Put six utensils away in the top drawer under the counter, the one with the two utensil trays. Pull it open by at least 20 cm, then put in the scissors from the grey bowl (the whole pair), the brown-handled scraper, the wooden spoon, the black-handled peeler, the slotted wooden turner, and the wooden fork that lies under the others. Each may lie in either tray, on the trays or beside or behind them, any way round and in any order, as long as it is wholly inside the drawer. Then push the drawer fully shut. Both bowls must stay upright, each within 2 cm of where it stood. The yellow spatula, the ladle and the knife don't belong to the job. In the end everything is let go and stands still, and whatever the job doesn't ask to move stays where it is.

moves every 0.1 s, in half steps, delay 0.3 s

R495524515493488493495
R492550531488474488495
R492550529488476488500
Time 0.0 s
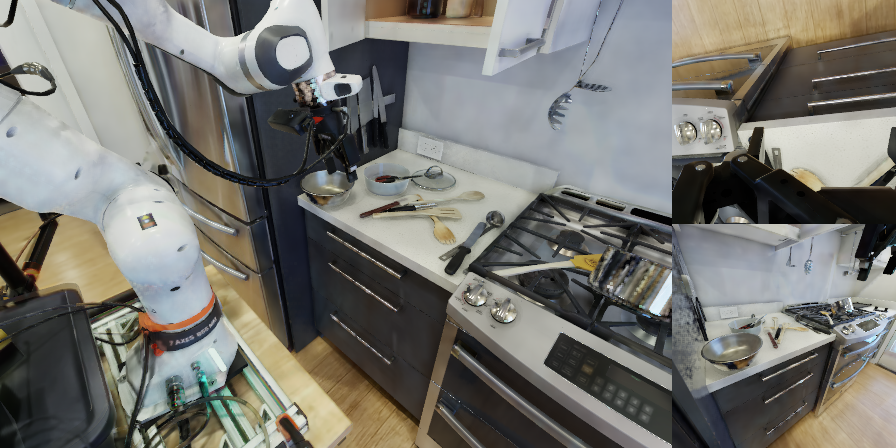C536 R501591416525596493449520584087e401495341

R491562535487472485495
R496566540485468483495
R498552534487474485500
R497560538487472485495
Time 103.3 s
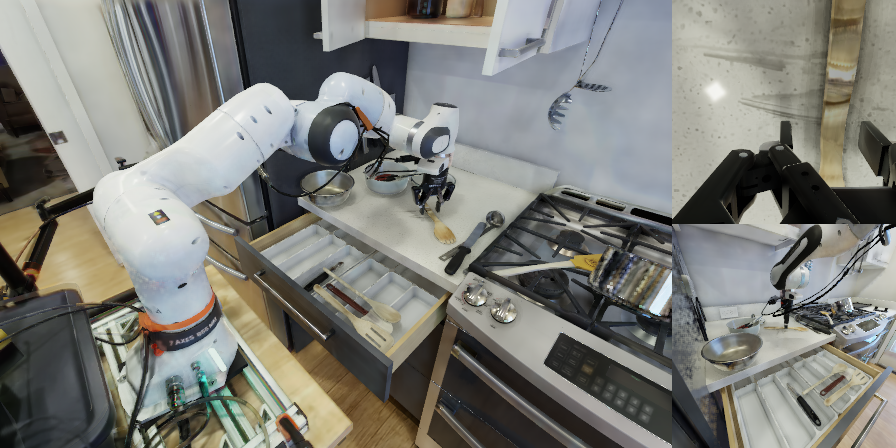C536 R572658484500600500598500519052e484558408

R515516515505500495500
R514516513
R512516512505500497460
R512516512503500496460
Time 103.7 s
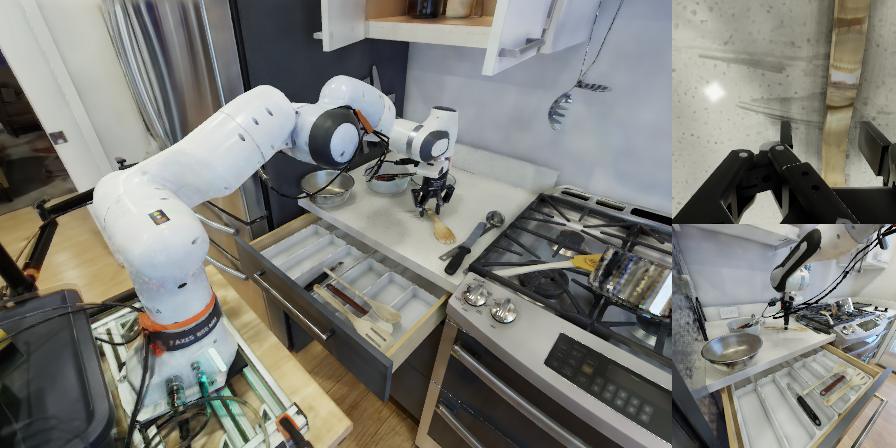C536 R572660484501600501598499519052e484559408

R512516512503500496460
R512514512503500496460
R512512512503500496468
R512510512503500496478
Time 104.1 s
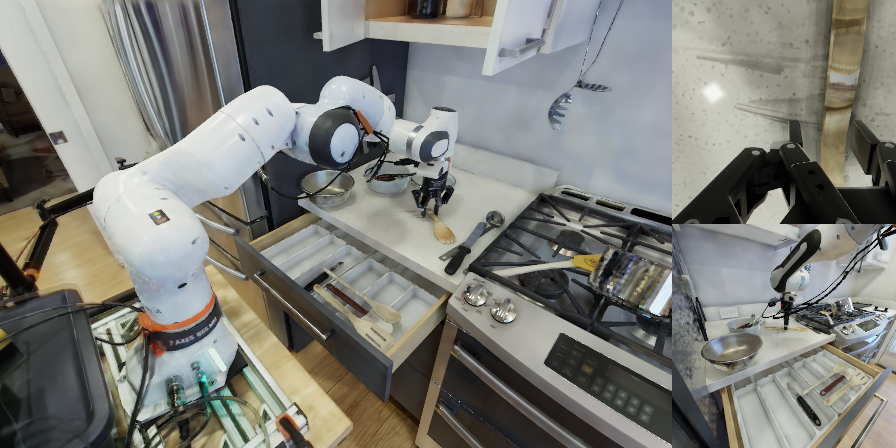C536 R573660484501600501598499519035e484560408

R510510510503500496480
R509508508502500498481
R498474498502496498481
R488438488502492498490
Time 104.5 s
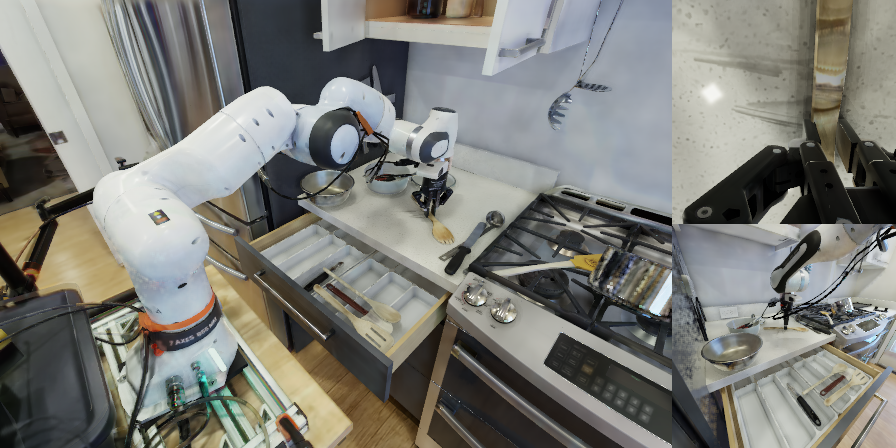C536 R573660485501600501598498519019e485560408

R468426465500488500490
R444418442500484502490
R423420424497482504490
R426438429495486505490
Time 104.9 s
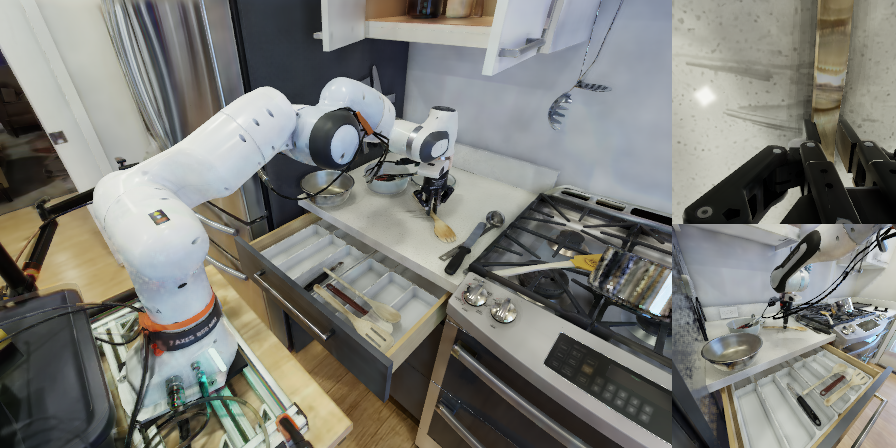C536 R575659486504600503598496521019e484558408

R416456419495486505490
R411472412495484503490
R405482402495482503490
R416484415495484503490
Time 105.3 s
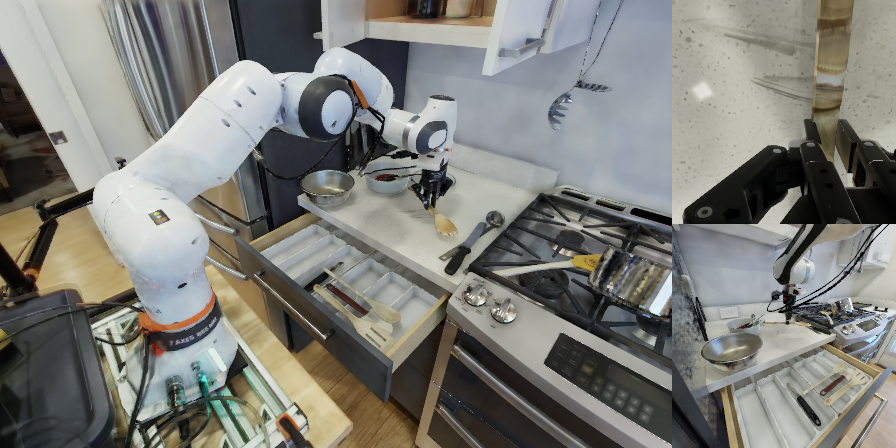C536 R570650481504600504596495528019e481544405

R415480412496484501490
R413478410498482502490
R407478403498480500490
R418478415498484500490
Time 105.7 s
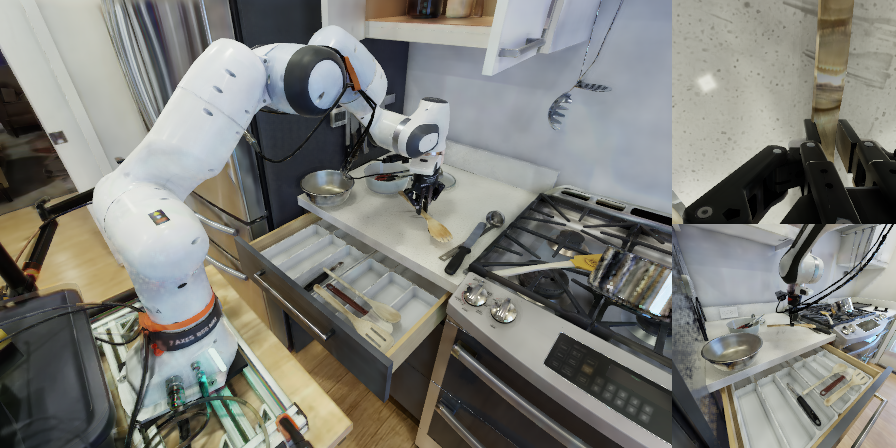C536 R562650472502600504594497535019e477532401

R417478413496484499490
R413478412496482499490
R406478405498480500490
R420478418498484502490
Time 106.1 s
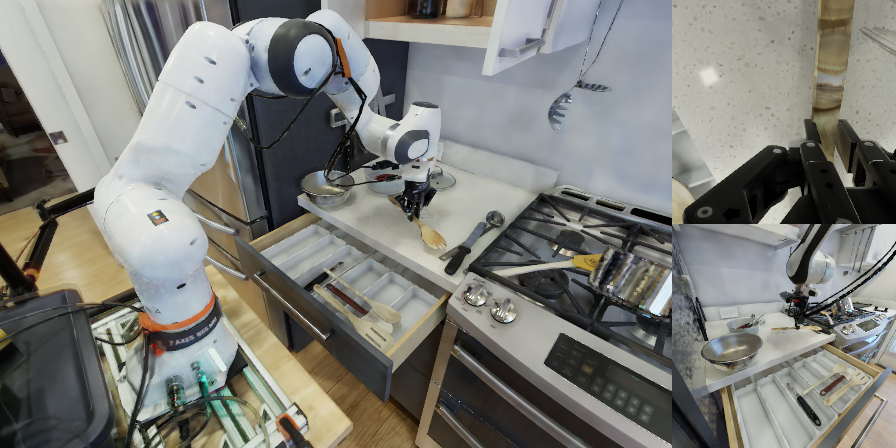C536 R554650464502600504591496541019e474523397

R418478415498484500490
R417478413498482500490
R408480405498480500490
R422480420498482500490
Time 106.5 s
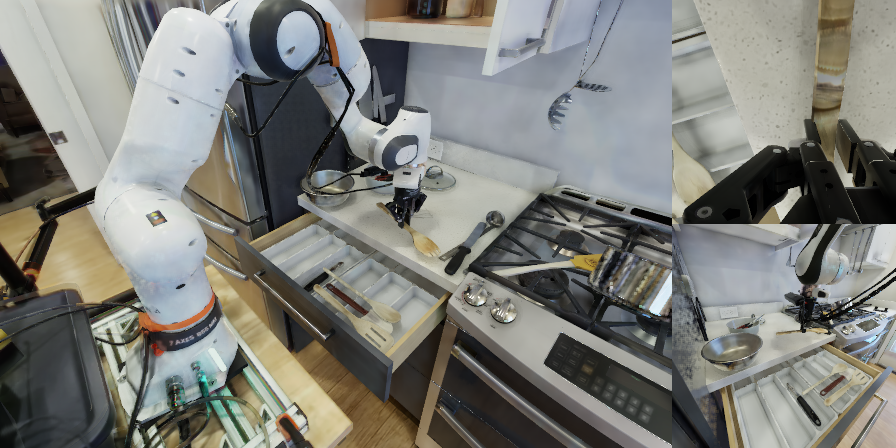C536 R545650455501600504588497548019e470516392

R420480418498482500490
R416480415498482500490
R410482407498480500490
R424482420498484498490
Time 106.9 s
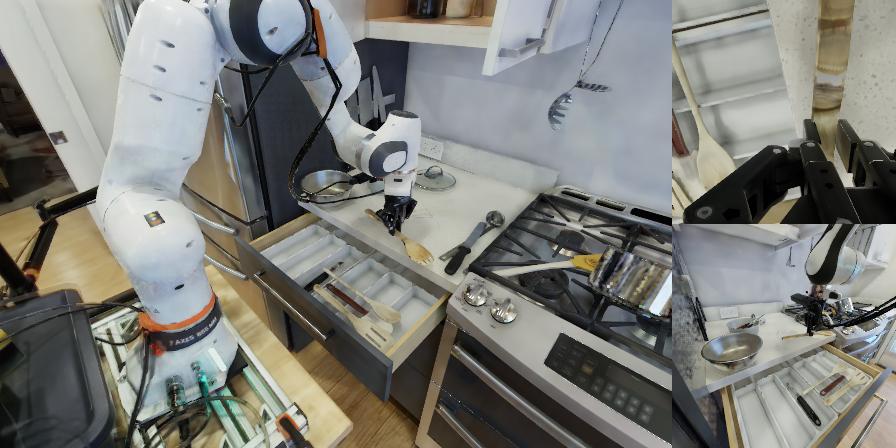C536 R537650447501600504584497554019e466510387

R424494420498484498490
R422506420498482498490
R416520415498480500490
R432514432498484500490
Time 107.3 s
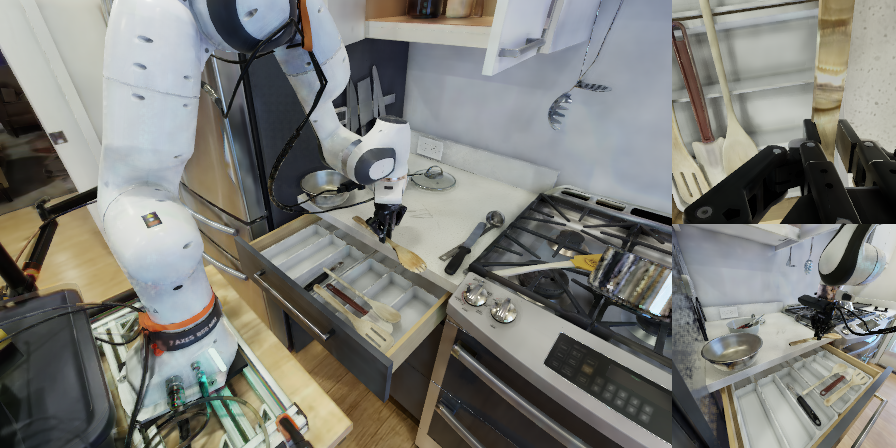C536 R529651438501600504580497560019e462505383

R449532447498488500490
R462548464498490500490
R469570472498490500490
R476562477498492500490
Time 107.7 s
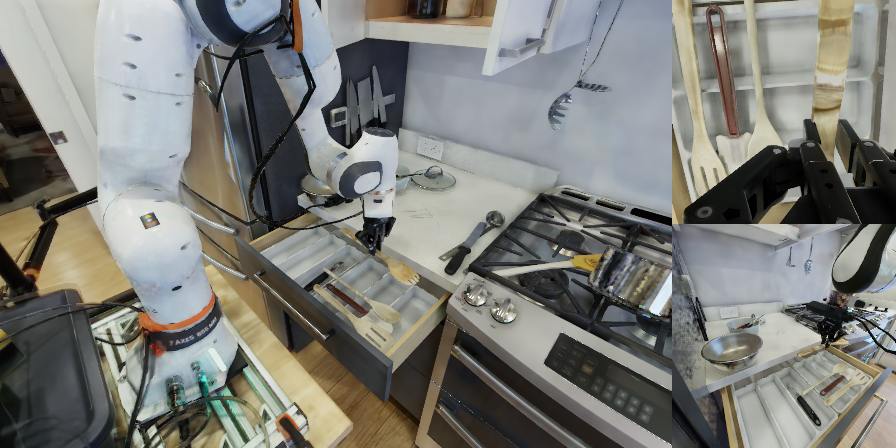C536 R521655430501600504576497565019e461504381

R483572482498492500490
R490578490500494500490
R495584495500494500490
R496570497500494502490
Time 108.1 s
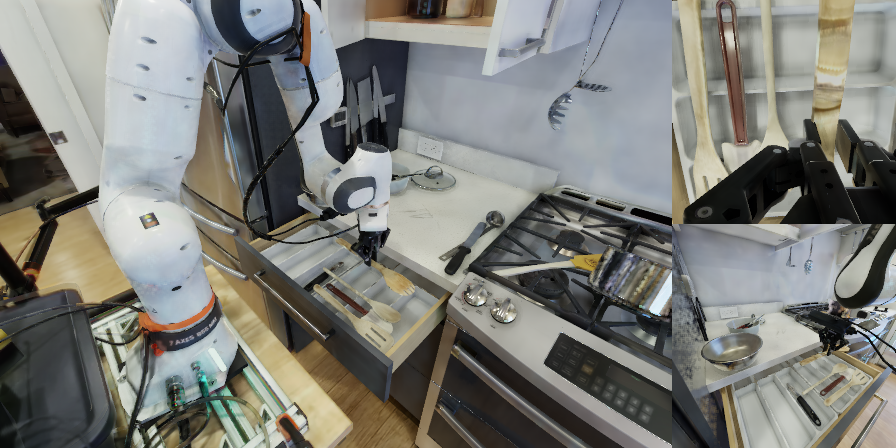C536 R519664427501600504574497567019e465507383

R500566498498494502490
R500556500500494502490
R502548500
R500540500e521530516
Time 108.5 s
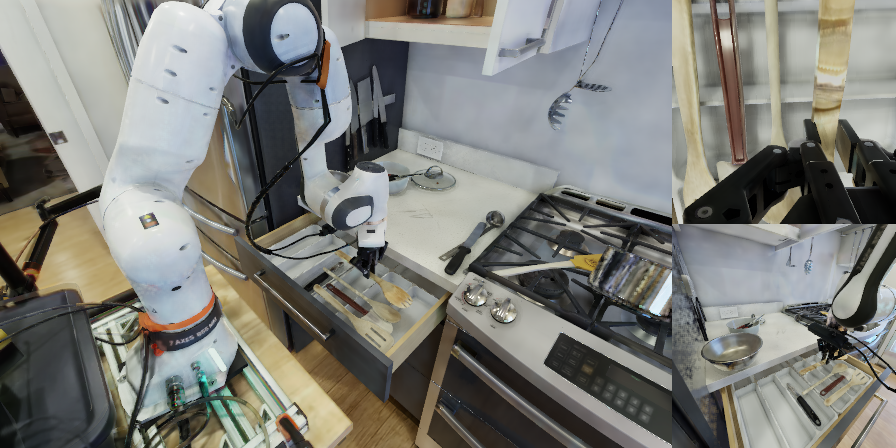C536 R518675427501600504573497568019e471514388

R498532498e516524513
R496526499
R494520499
R492518500
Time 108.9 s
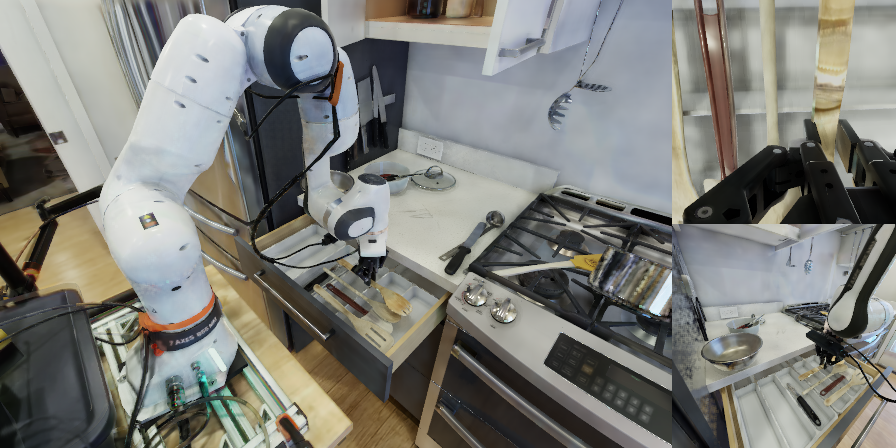C536 R519683427501600504573497569019e476520391

R492516500
R492516500
R490510500
R490506498
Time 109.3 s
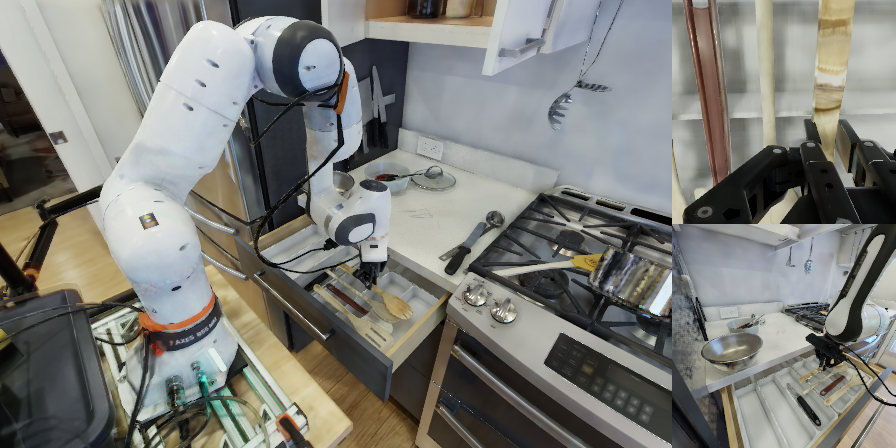C536 R520686427501600504572497569019e478523393

R488502498
R486502497
R487502495
R485502495
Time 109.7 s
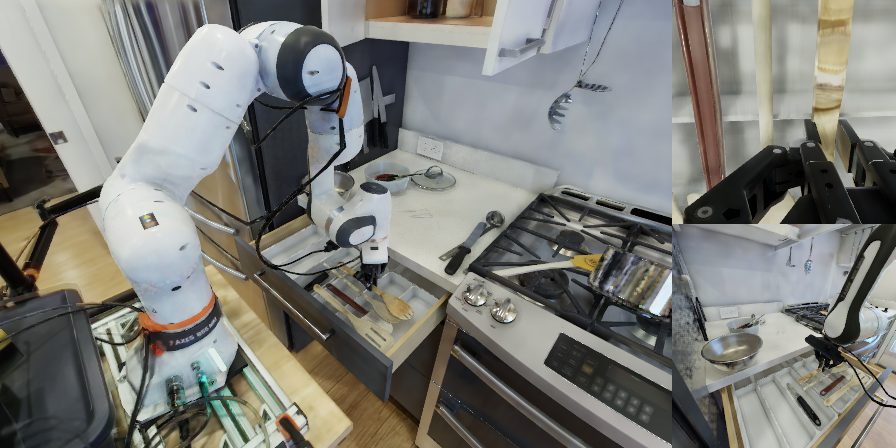C536 R521688428501600504572496569019e478525393

R487500495
R487500495
R487500495
R489500496
R493498497
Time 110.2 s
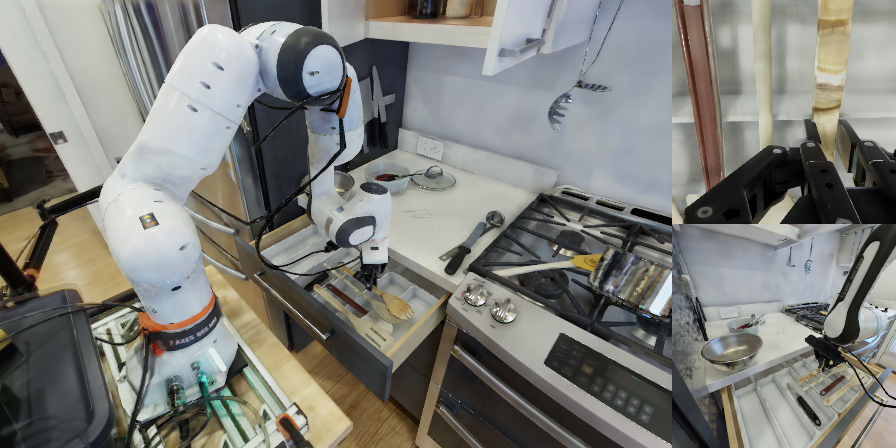C536 R520688428501600504572497570019e478525393

R493498495
R493498495
R493498495498500500514
R495498495498500500514
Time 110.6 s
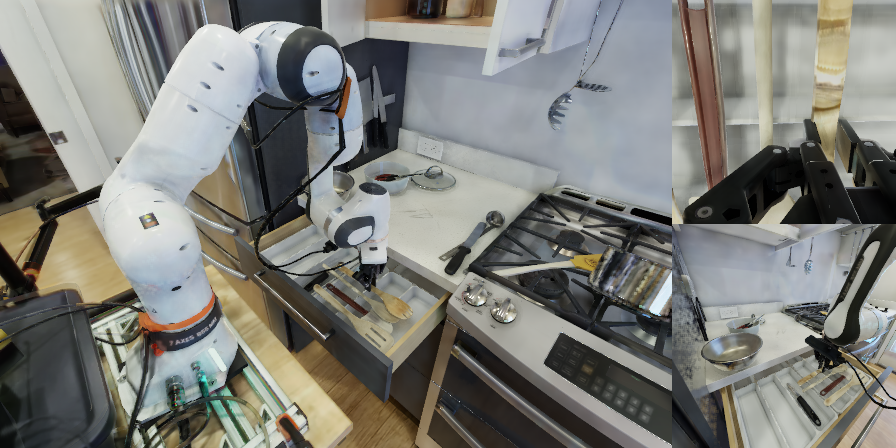C536 R520688428501600504571497570019e478525394

R495496495498500500514
R499494496498500500508
R507458497
R511420498501500496500
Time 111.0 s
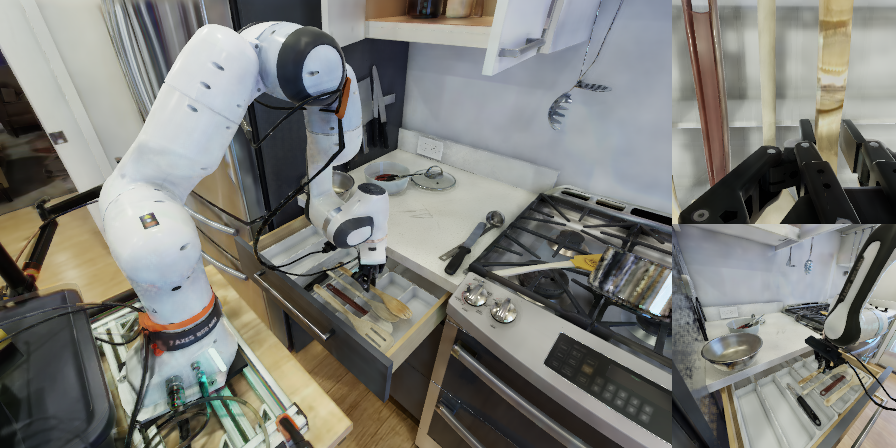C536 R518689428500600504571497570029e478525394

R508378500
R501344496501498496500
R499328506499496496500
R499322516499496496500
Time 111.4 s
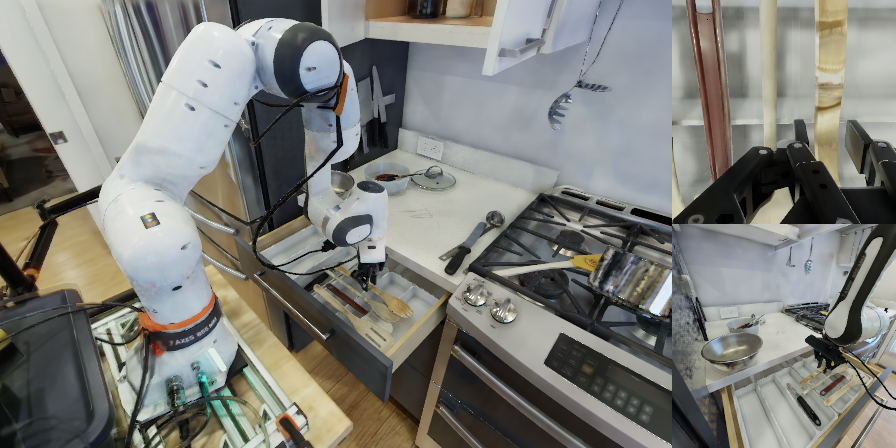C536 R519685428502600504571496570033e476522393

R504338542499494494500
R512356563500494492500
R519396573498494491500
R526428578498496491500
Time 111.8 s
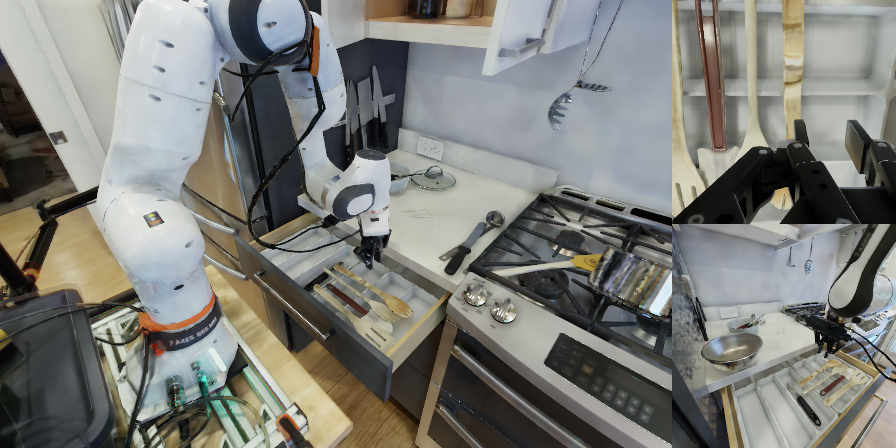C536 R521664432505600506569492572033e465509387

R534452580498496491500
R533472553495498493500
R536480556495498493500
R543482563495498493500
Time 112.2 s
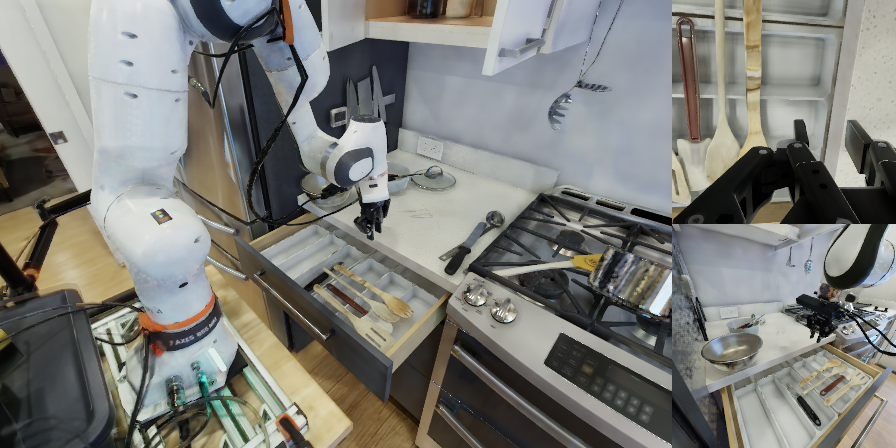C536 R523648444509599508566487574033e456503384

R548482578496498491500
R541488563495500493500
R542488567495498493500
R546486570496498491500
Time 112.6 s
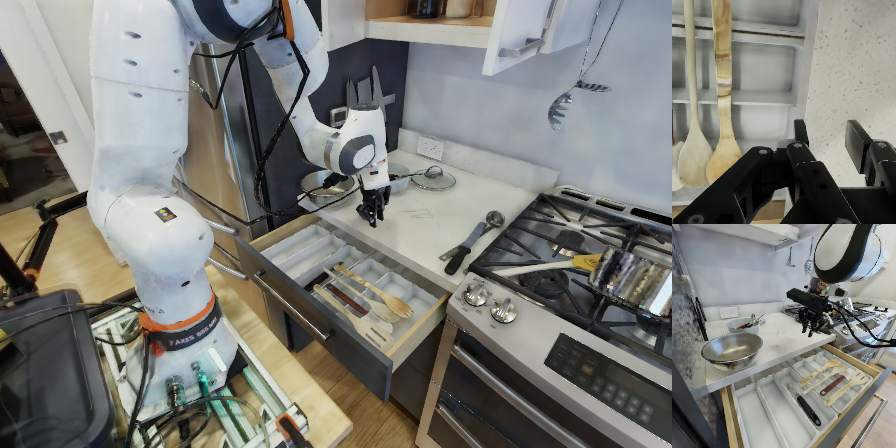C536 R525644453513599510563484576033e455504386

R552482581496498489500
R543486563495500493500
R545486566495500493504
R548484570496498491500
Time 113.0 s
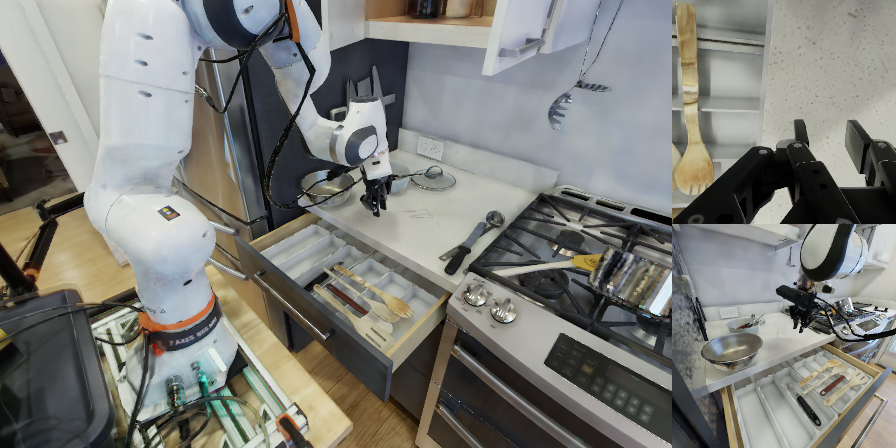C536 R529642464516598511561481577033e456506390

R552480581496498489500
R545486564496500491500
R546486568496500491500
R549484573494498489500
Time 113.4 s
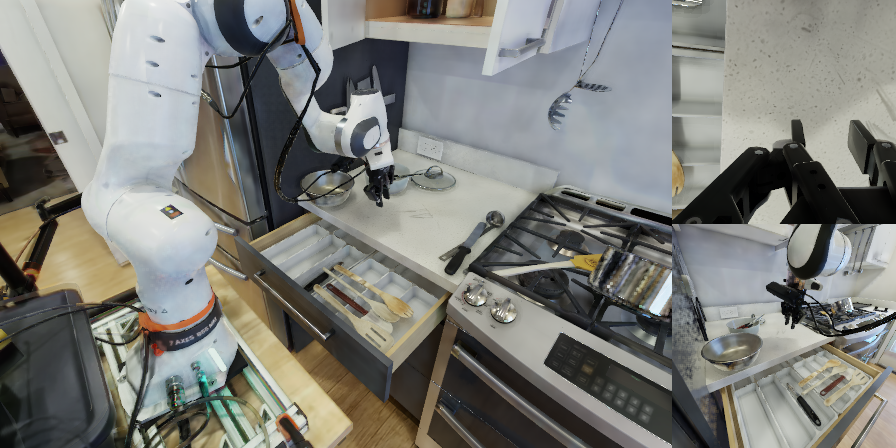C536 R532639474519597512559479578037e457509394

R553480583494498487500
R546484566496500489500
R546484568496500489500
R551484573496500489500
